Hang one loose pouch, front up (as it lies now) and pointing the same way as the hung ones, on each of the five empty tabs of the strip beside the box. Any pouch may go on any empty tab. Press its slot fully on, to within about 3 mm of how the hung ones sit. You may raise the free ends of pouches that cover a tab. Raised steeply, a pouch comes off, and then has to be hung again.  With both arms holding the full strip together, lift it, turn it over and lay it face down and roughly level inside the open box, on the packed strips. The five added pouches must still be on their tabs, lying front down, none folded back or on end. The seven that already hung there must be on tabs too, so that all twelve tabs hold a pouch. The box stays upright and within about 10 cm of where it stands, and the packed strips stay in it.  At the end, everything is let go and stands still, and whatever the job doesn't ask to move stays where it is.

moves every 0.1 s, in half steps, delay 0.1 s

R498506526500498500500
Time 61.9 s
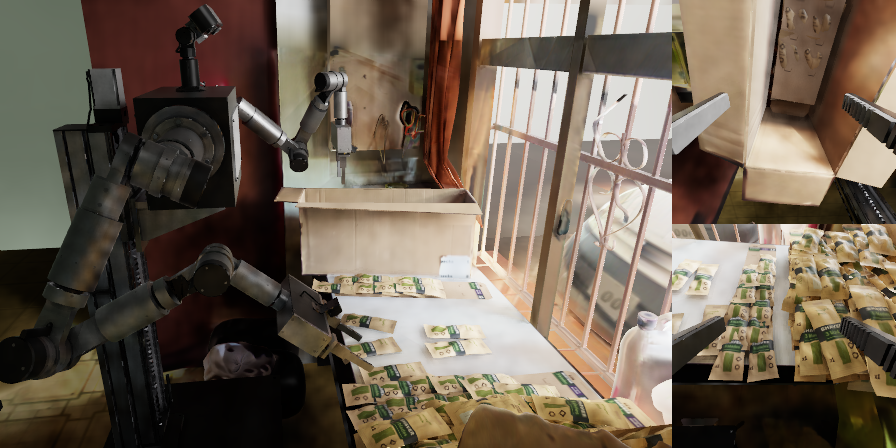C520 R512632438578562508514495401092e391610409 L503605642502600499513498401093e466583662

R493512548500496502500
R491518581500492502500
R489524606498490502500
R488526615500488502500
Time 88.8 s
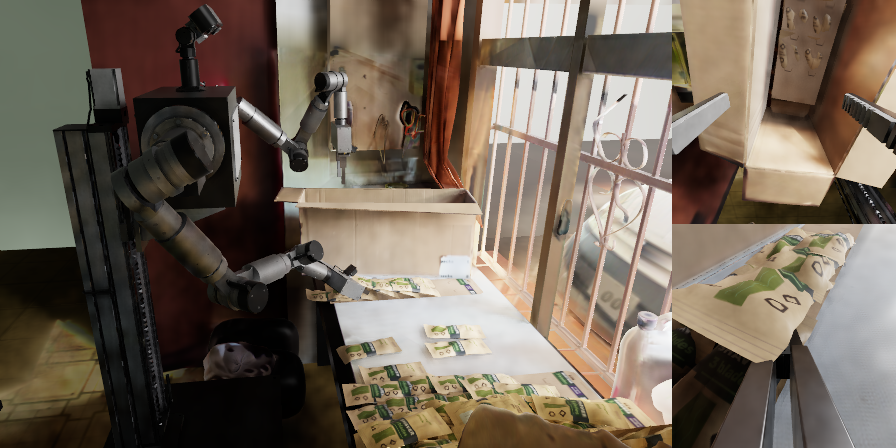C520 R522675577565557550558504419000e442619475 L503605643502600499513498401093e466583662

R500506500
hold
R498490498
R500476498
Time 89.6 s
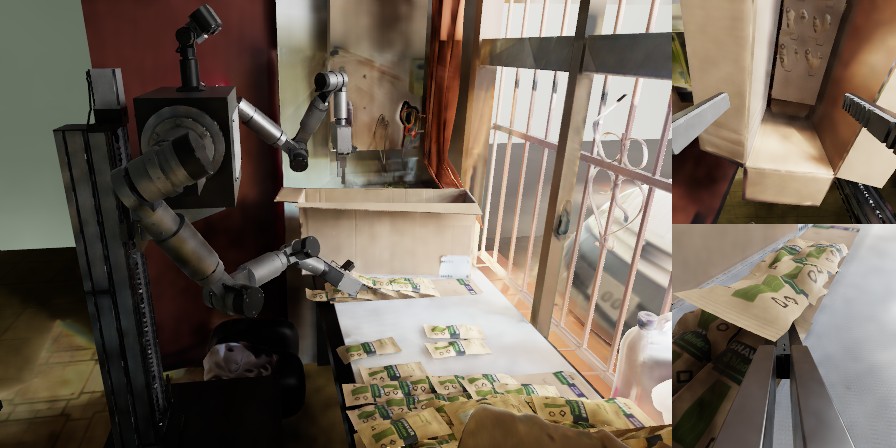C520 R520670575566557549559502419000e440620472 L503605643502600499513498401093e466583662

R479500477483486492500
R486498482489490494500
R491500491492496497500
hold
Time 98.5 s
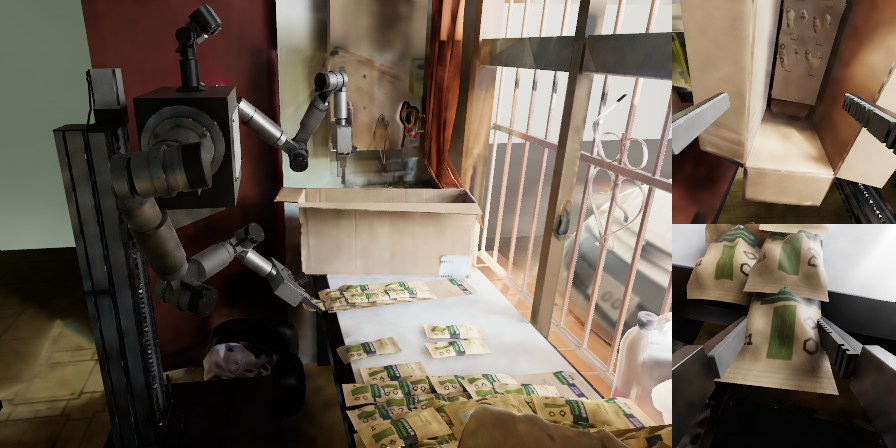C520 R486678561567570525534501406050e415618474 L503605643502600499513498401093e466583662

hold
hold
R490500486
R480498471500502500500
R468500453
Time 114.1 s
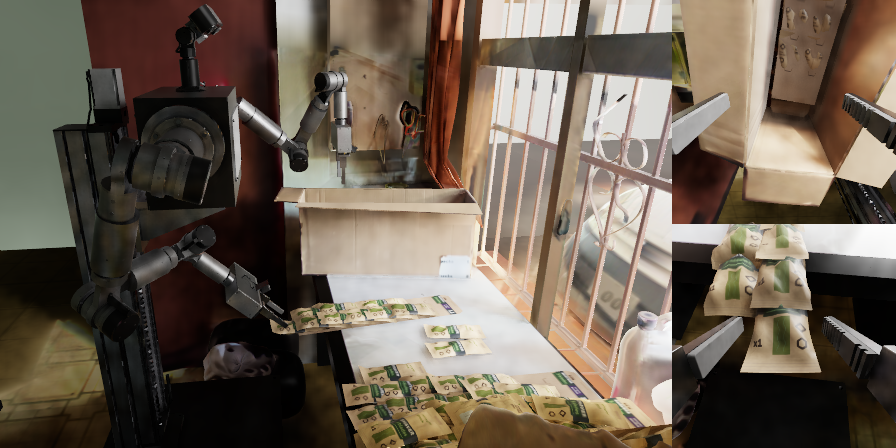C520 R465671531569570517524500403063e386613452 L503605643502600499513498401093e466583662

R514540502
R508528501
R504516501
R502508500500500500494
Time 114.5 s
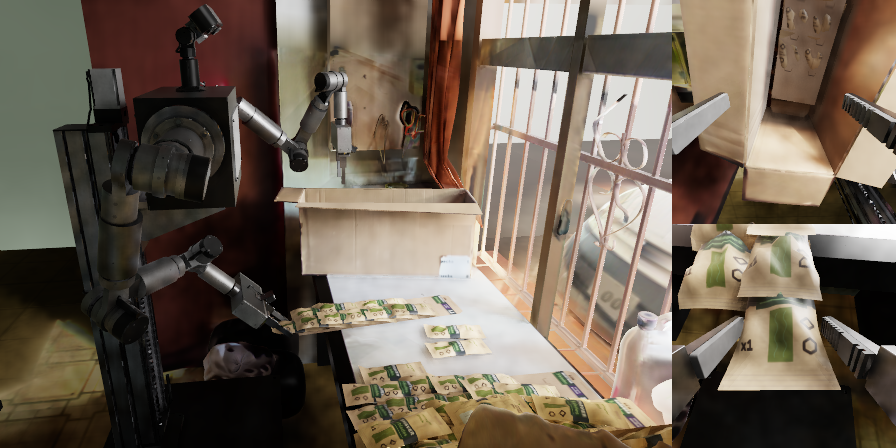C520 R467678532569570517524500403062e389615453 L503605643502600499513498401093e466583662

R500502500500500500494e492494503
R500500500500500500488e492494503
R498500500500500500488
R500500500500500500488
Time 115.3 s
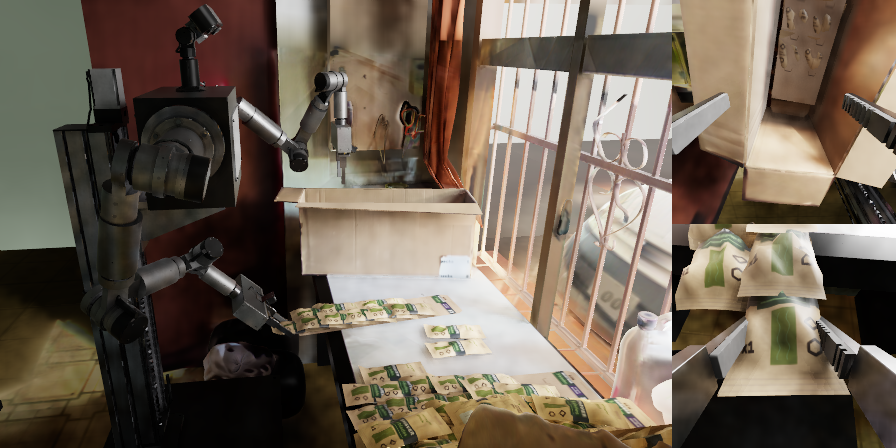C520 R468679532570570517524500403048e389615453 L503605643502600499513498401093e466583662

R500500500500500500494
R500500500500500500504
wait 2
R502500482500494500500
R507500465500486500500
R515500439500478500500
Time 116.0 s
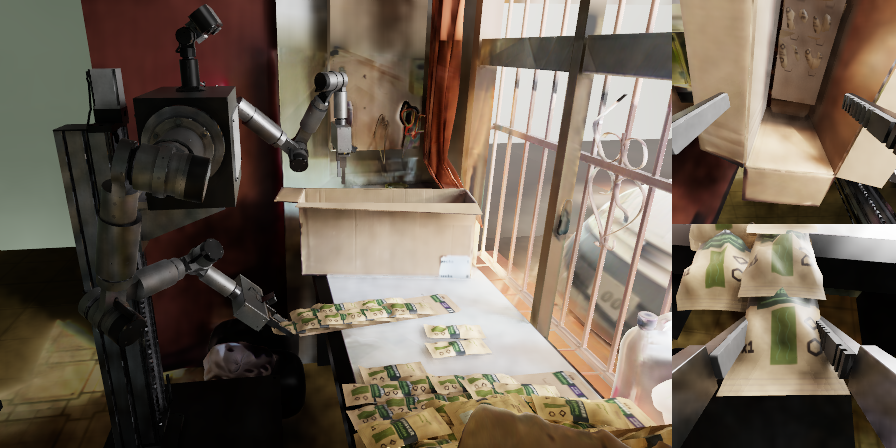C520 R468679530569570520527500404048e389616448 L503605643502600499513498401093e466583662

R517500420500472500500
R522502416500470500500
R526502415500468500500
R532502418500468500500
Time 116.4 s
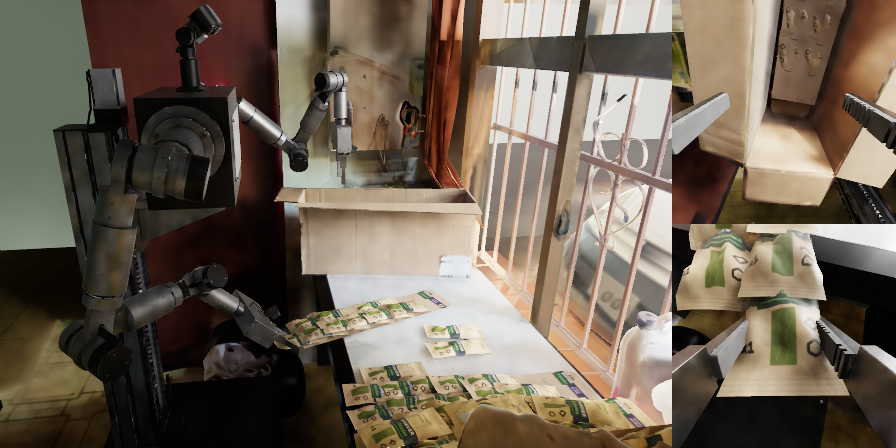C520 R472679514563570534548501412048e395618423 L503605643502600499513498401093e466583662

R536502418500470500500
R544500419500468500500
R547500422498466500500
R546500430498470500500e595446398
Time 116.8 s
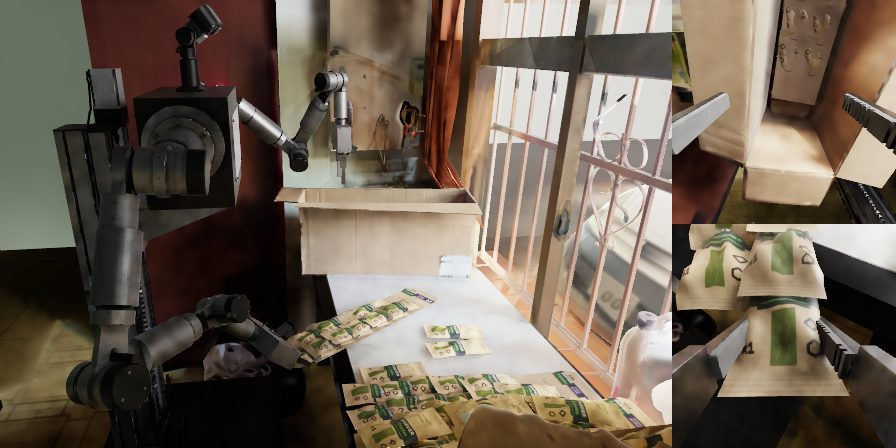C520 R480679497552570549568501426048e414613394 L503605643502600499513498401093e466583662

R545502436498474500500e582440417
R541500449500478500500
R536498457500480500500
R524498475500490500515
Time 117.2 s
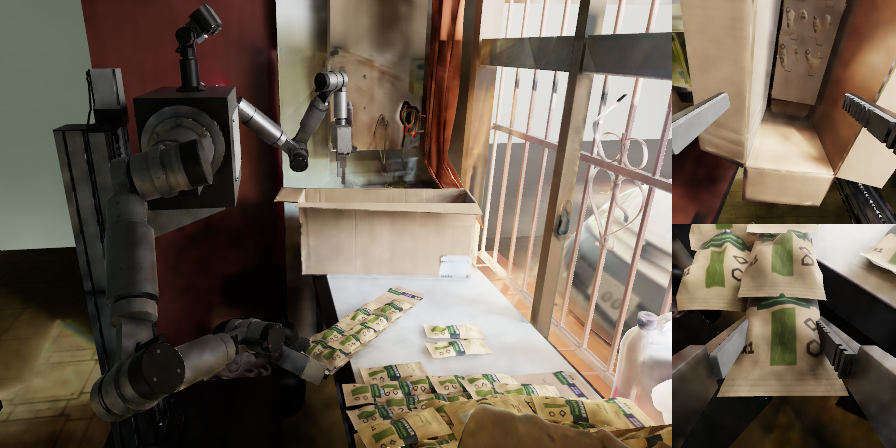C520 R488679485541570558581501441048e432602377 L503605643502600499513498401093e466583662

R509498493500498500515
R500500500500500500508
hold
hold
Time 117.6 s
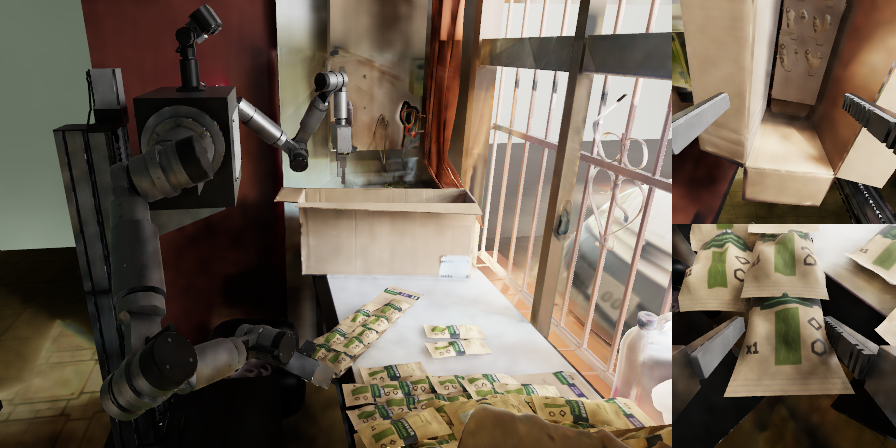C520 R491678483540570559582501443062e437599374 L503605643502600499513498401093e466583662

hold
R500484500
R500468502
R495452491e482482485
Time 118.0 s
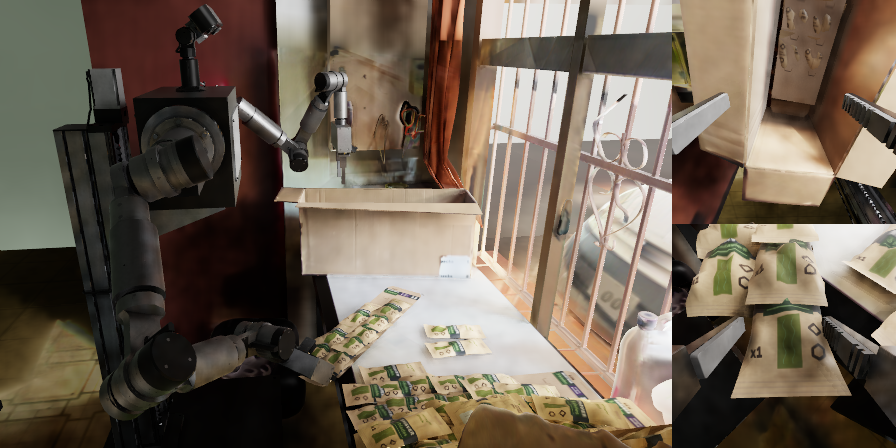C520 R490676483540570559583501444062e436598373 L503605643502600499513498401093e466583662

R488444482e475472476
R494470487
R499494496
hold
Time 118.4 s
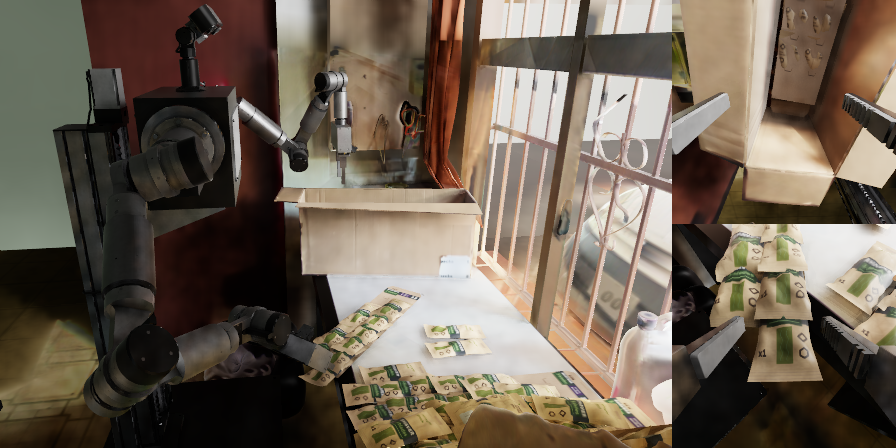C520 R490668481540570559582501443062e434595371 L503605643502600499513498401093e466583662

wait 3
R518500501500510500500
R536500501500522500500
R560498504500536500500
R574498506500546500500
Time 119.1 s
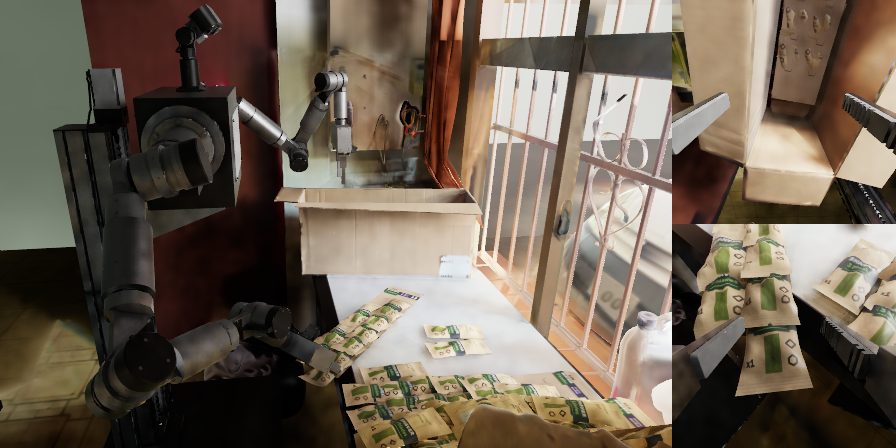C520 R495668481547570554575501434062e432600375 L503605643502600499513498401093e466583662

R578496509500548500500
R578496509500548500500
R580494509500550500500
R579496511500550502500e501568635
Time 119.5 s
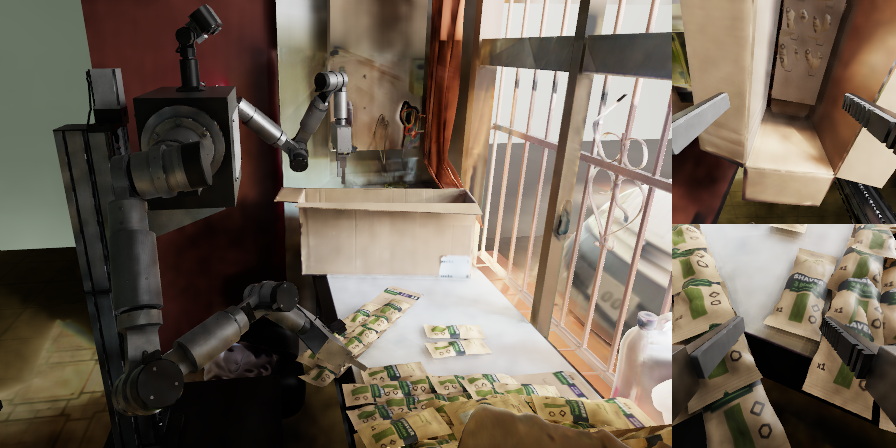C520 R512667482563571532546500411062e430616394 L503605643502600499513498401093e466583662

R561498511500538500500e505546610
R543498508500528500500
R522496505500512500500
R503496505
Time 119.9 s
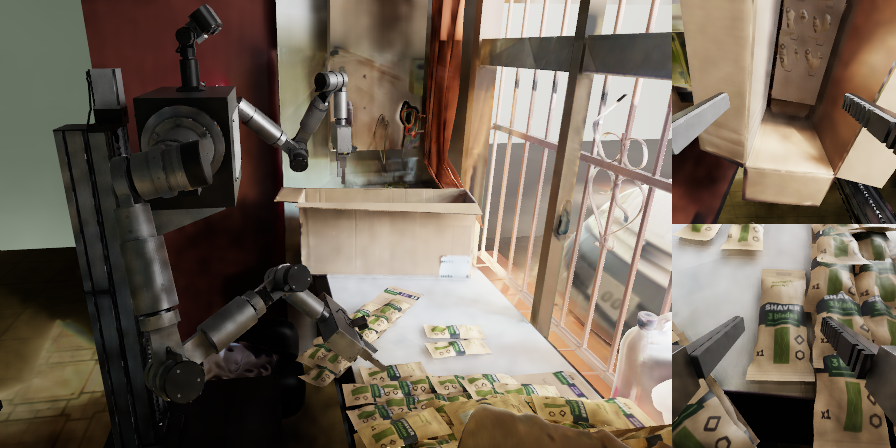C520 R524667483569571515521500402062e431625414 L503605643502600499513498401093e466583662

R500500500
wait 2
R503522505
R507542509500502500500
R503540505
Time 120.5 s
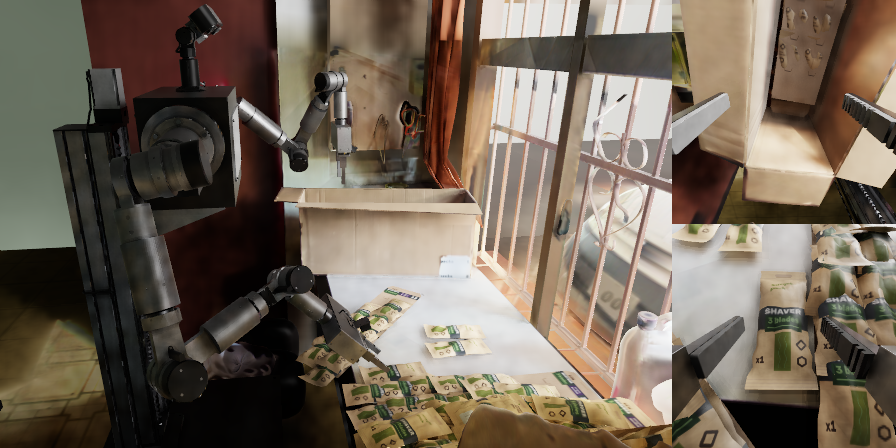C520 R526670484569571514520500402062e431625415 L503605643502600499513498401093e466583662

R502532502
R500524502
R500518502
R500514502
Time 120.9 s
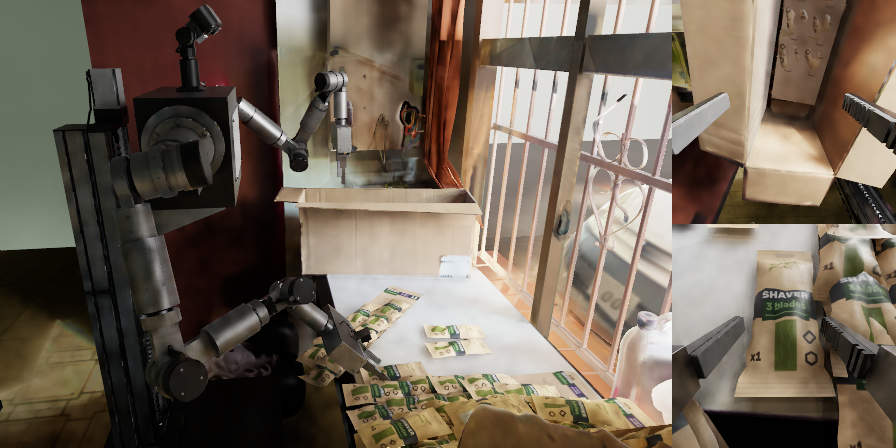C520 R526676484569571514520500402062e430626416 L503605643502600499513498401093e466583662

R499512504
R500506500500500500494
R501502494500500500494
R501500496500500500488
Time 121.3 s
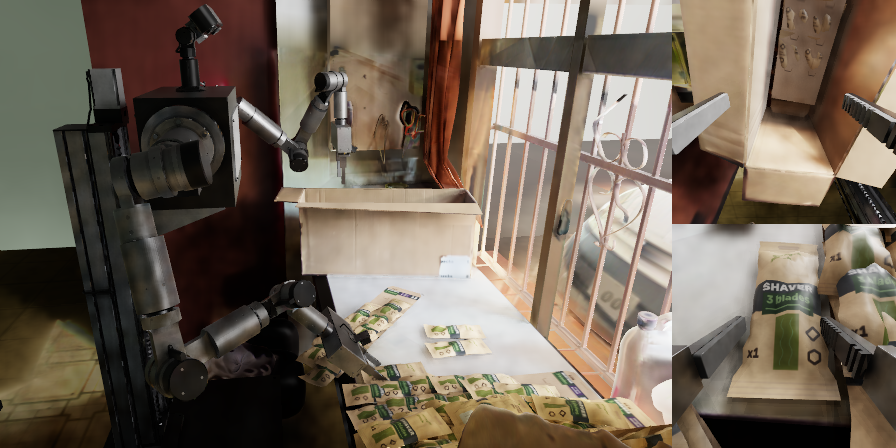C520 R526678485569571514520500402059e430626417 L503605643502600499513498401093e466583662

R500500498500500500488
R500500500500500500488
R498500500500500500488
R498500500500500500488
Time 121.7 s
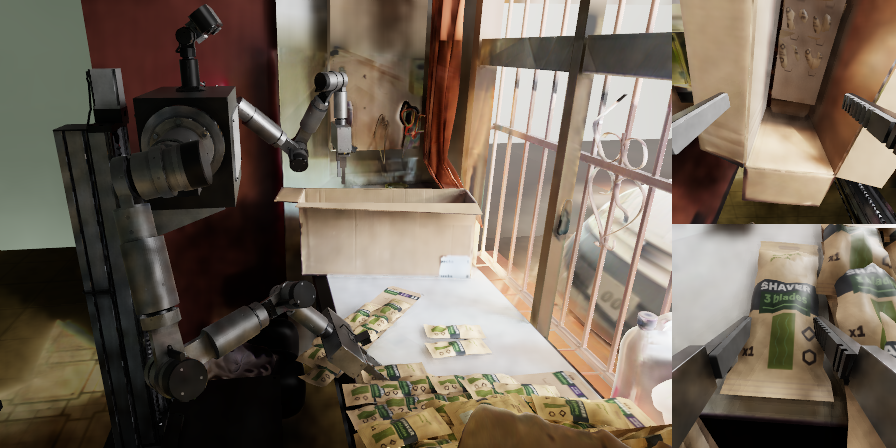C520 R526678484569571514520500402048e430626416 L503605643502600499513498401093e466583662

R500502500500500500494
R500500500500500500494
R500476502500500500494
R500454502500500500504
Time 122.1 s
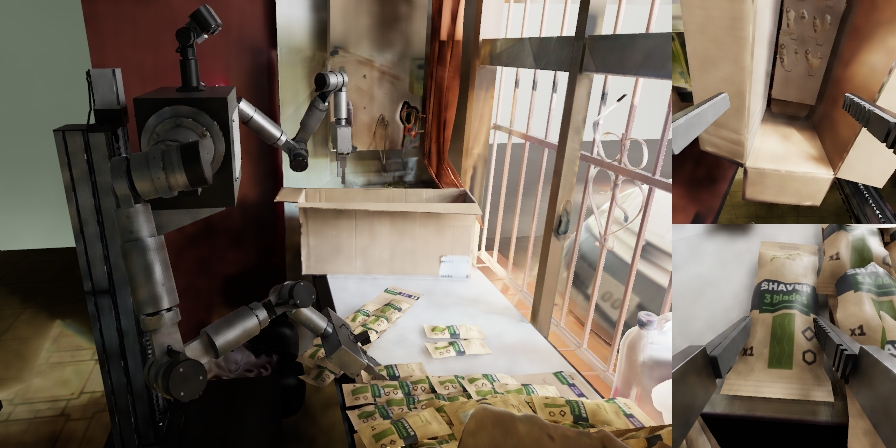C520 R526677484569571514520500402048e430626417 L503605643502600499513498401093e466583662

R483444524500498502500
R463442545500494502500
R443468573499490504500
R431494587499486506500
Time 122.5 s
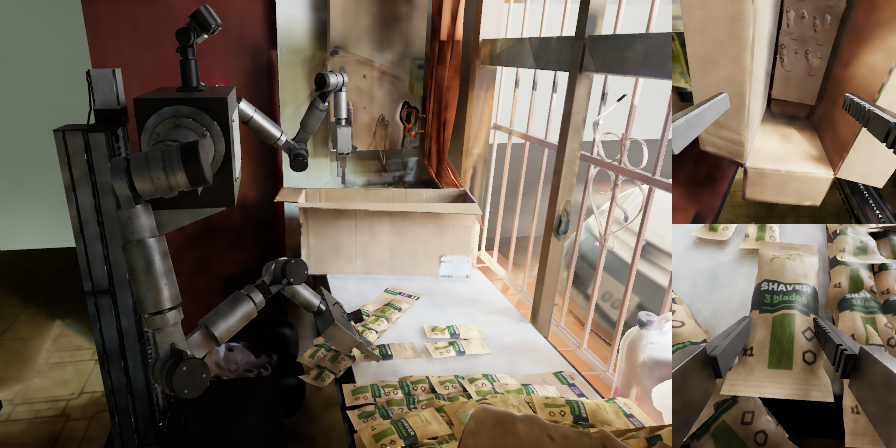C520 R520667491568572516523500403048e430627421 L503605643502600499513498401093e466583662

R428498595499484506500
R428498593497484506500e471504565
R428498593497484506500e466502568
R426500595499486506500
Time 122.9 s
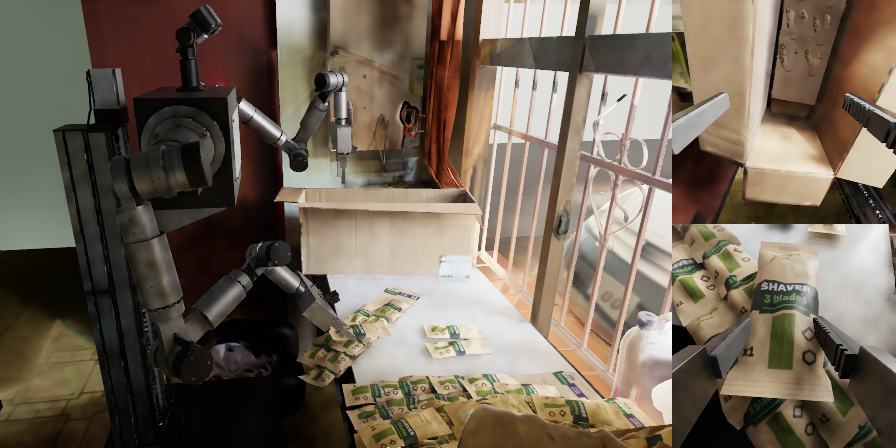C520 R505666511562575522534499406048e426628434 L503605643502600499513498401093e466583662

R426500595499486506500
R426498595499484506500
R429508591499486506500
R434520584499488504500
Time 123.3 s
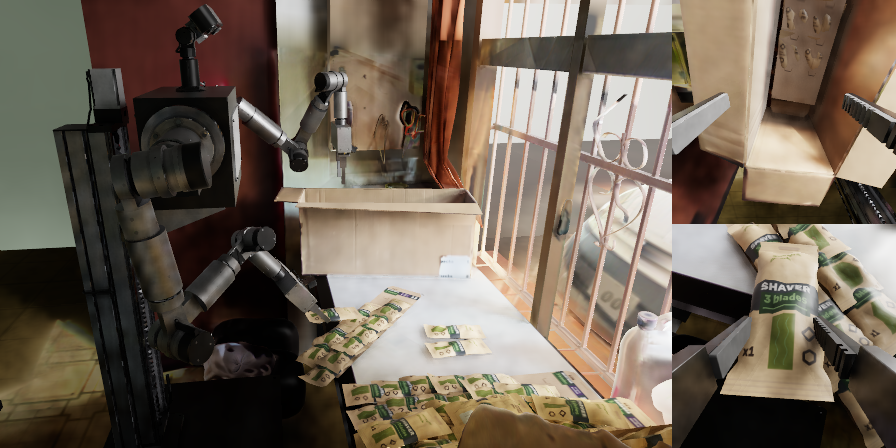C520 R489667531556578528545500410048e421627447 L503605643502600499513498401093e466583662

R453532562500494502500
R473540537
R487522518
R495504505e489496505
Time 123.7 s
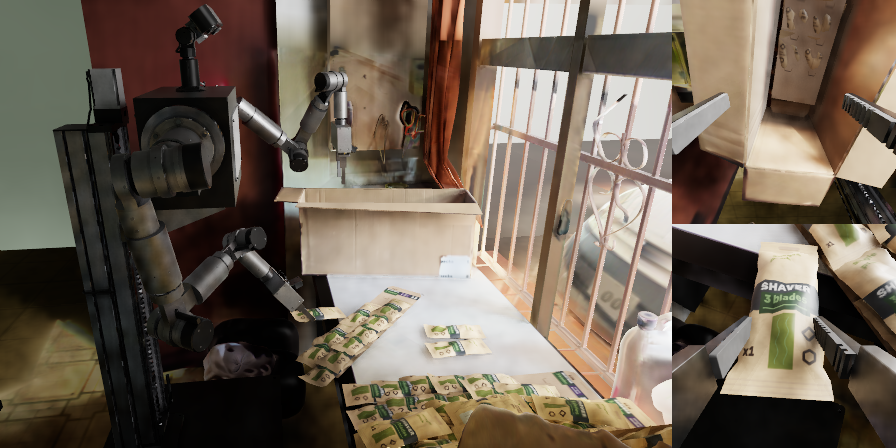C520 R480674542553579529548500412048e418626453 L503605643502600499513498401093e466583662

Re490498503
hold
hold
hold
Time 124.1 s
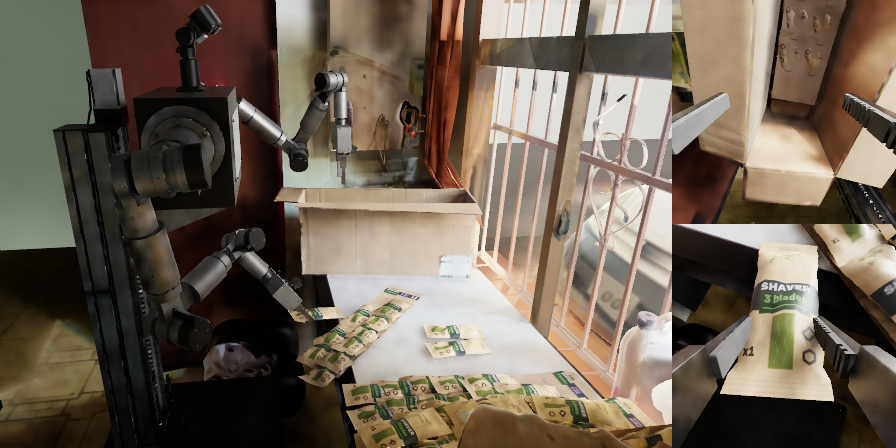C520 R479674543553579529548500412048e417626453 L503605643502600499513498401093e466583662

R510504497502492498500
R519510493505486497500
R524508487503492496500
R524502485
R524500485
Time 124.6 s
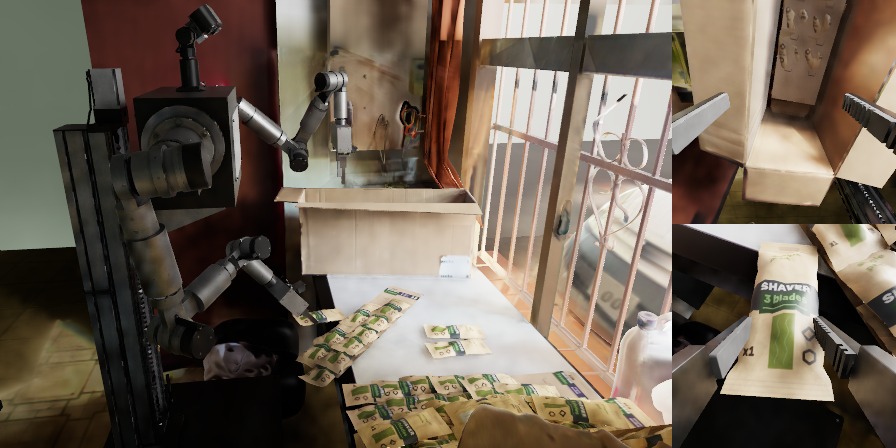C520 R483676541553578534553501415048e420627448 L503605643502600499513498401093e466583662

R527502484
R525496483500494498500
R522490485501488496500
R529492478503478496500
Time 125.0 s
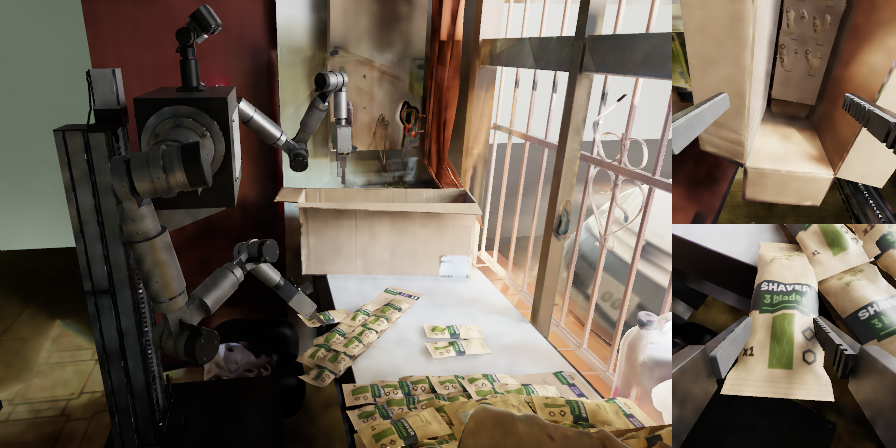C520 R488675538552577536556501417048e425628444 L503605643502600499513498401093e466583662

R534494470503470496500
R537498469502470498500
R538500473500472500500
R540500473500472500500e562488444
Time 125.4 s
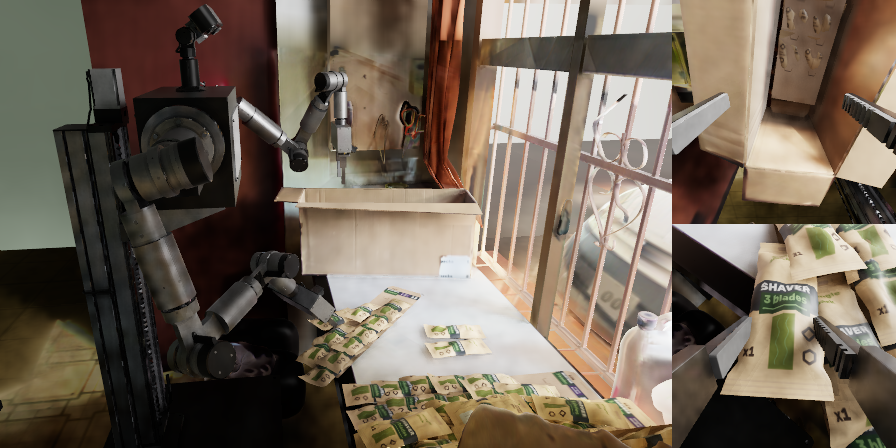C520 R494674533544576548573501431048e436628430 L503605643502600499513498401093e466583662

R538500473500470500500
R540500491498478502500
R543500510498486502500
R525502512498492502500
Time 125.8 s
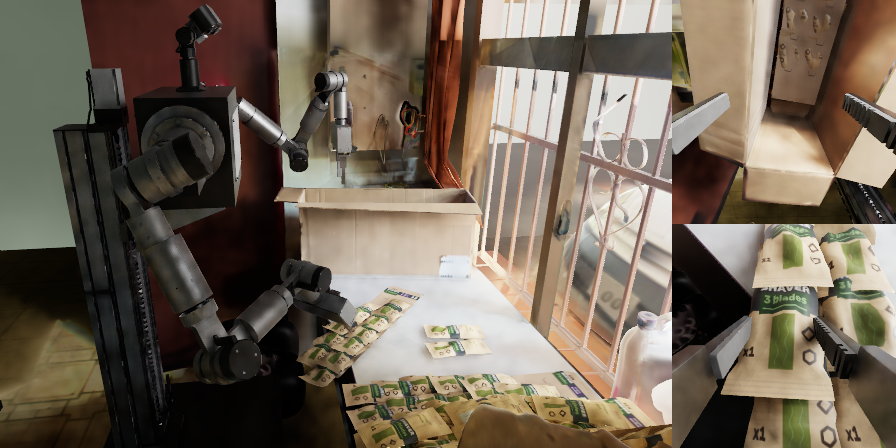C520 R503674529534576555584501446048e450625422 L503605643502600499513498401093e466583662

R509502505495498503500
R501500504
hold
hold
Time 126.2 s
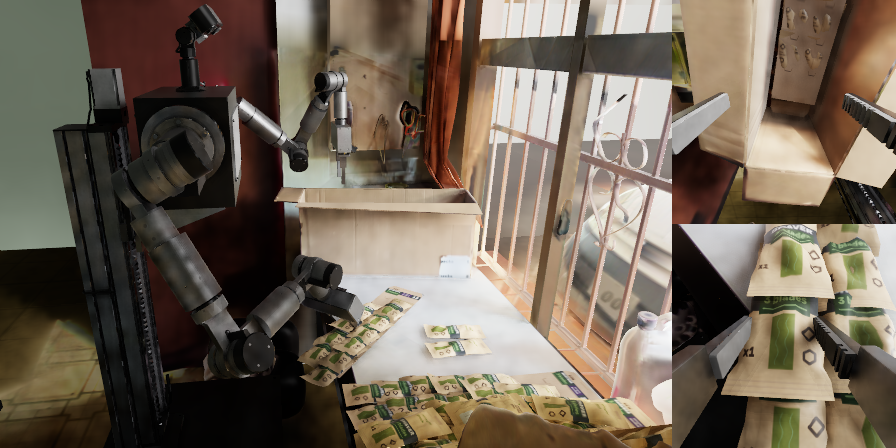C520 R506674531532578554585501448048e454624424 L503605643502600499513498401093e466583662

hold
R500498500
R498496500
R502498498502502498500
R506502497
R504504499
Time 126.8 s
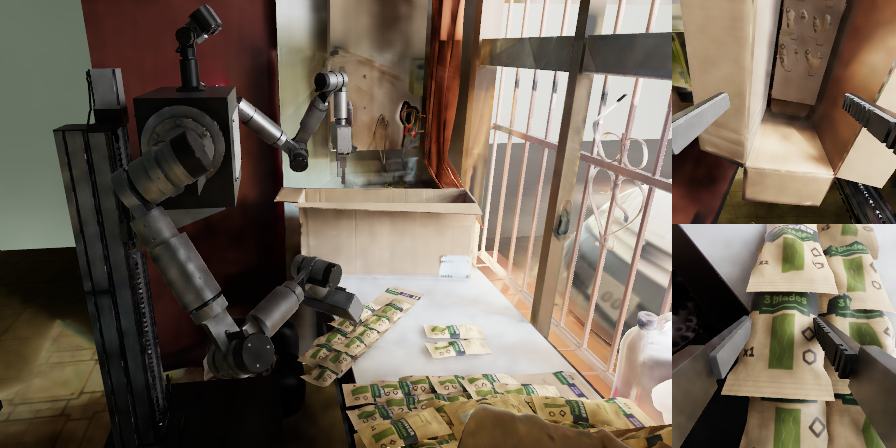C520 R506673531532577555585501448048e454624424 L503605643502600499513498401093e466583662

R504504503498502502500
hold
hold
hold
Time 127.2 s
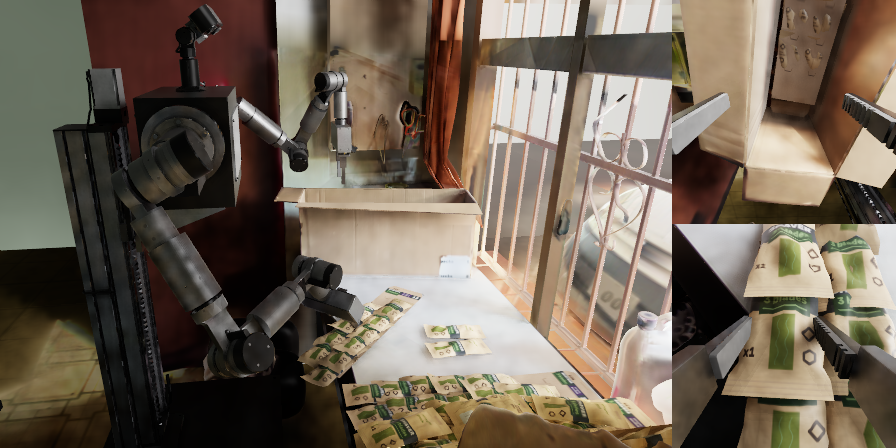C520 R506674531532578554585501447048e454624425 L503605643502600499513498401093e466583662

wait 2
R500502500498500500500
R502504500
R502502500498498502500
hold
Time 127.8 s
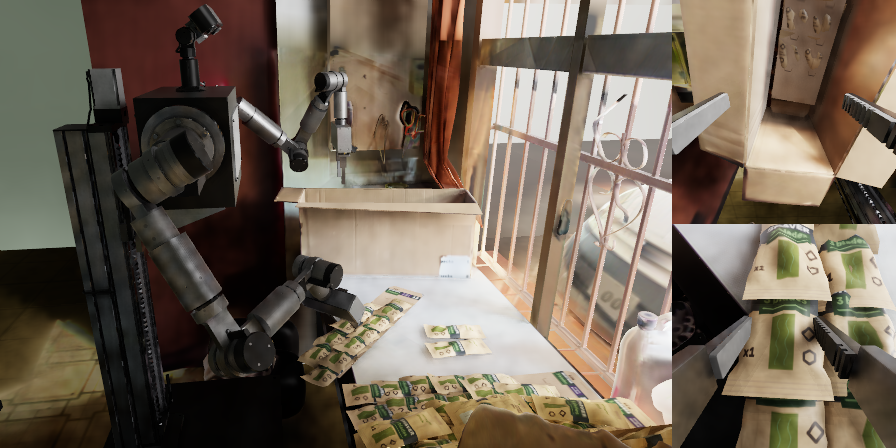C520 R506674531532578553585501447048e454624425 L503605643502600499513498401093e466583662

hold
hold
hold
R500502500500500500514
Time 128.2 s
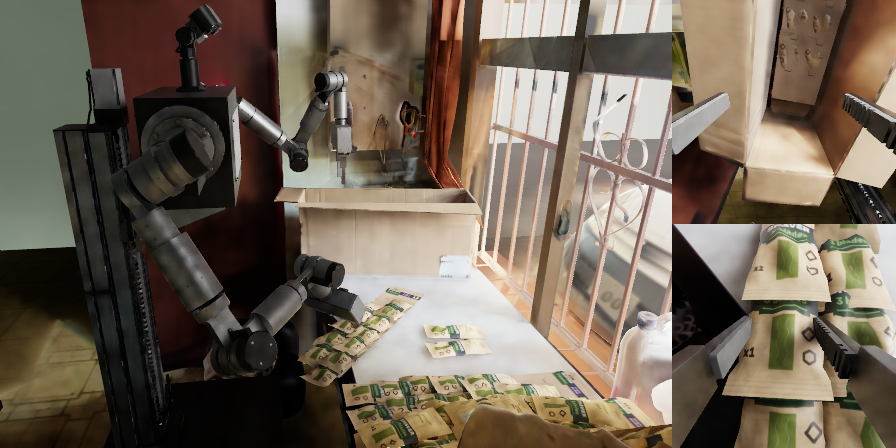C520 R507674531532579553585501447048e455624426 L503605643502600499513498401093e466583662

R500502502500500500510
hold
hold
hold
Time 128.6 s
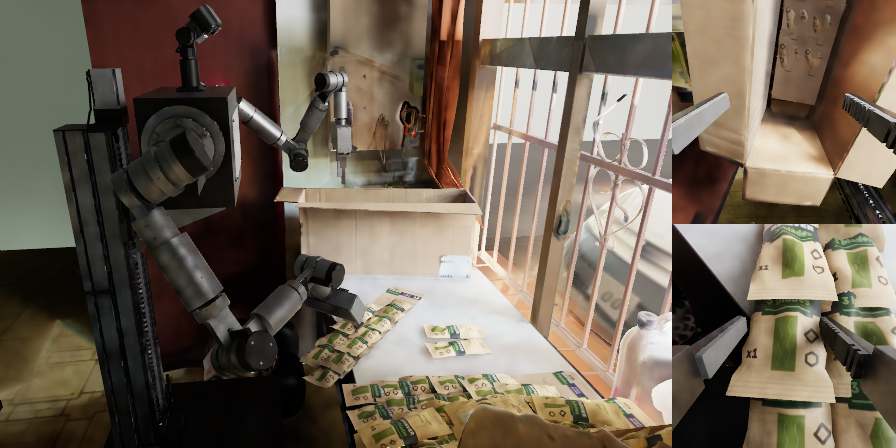C520 R507675531532579553585501447058e455624426 L503605643502600499513498401093e466583662

hold
R500486500
R500472500
R500462500
R500456500
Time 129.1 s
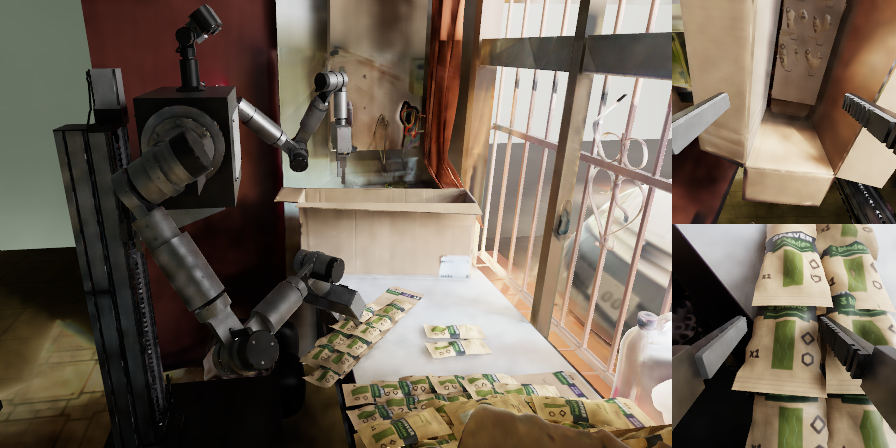C520 R506671531531579553585501448058e455624426 L503605643502600499513498401093e466583662

R483472506508524501484
R464492509516546502483
R456502510516548504476
R456502512516548504482
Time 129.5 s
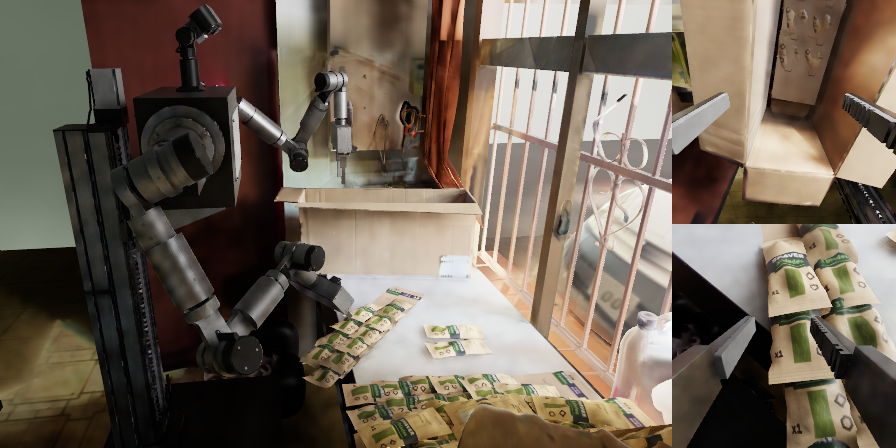C520 R502666532542576550571507430040e445627430 L503605643502600499513498401093e466583662

R465512517518550504477e378506552
R473526518520550505483e381496554
R477530521520546503485
R481528522518542502490
